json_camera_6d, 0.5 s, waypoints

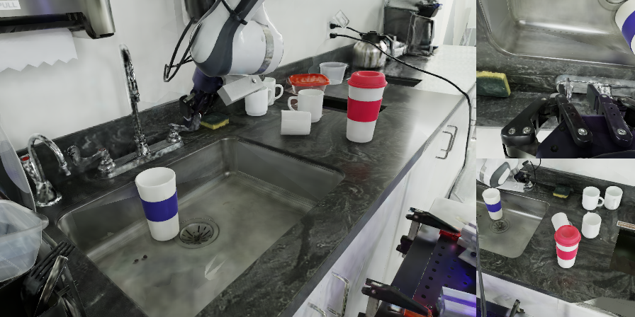R -116 -99 823, -38 65 66, -57 40 -72, 35. Camera 384, -4 -89 -46
{"arm": {"position": [-0.116, -0.099, 0.823], "rotation": [0.733, 0.645, -0.217, -0.566, 0.400, -0.721], "gripper": 0.035}}

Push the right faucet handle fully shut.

{"arm": {"position": [-0.099, -0.128, 0.879], "rotation": [0.853, 0.522, -0.018, -0.349, 0.545, -0.763], "gripper": 0.034}}
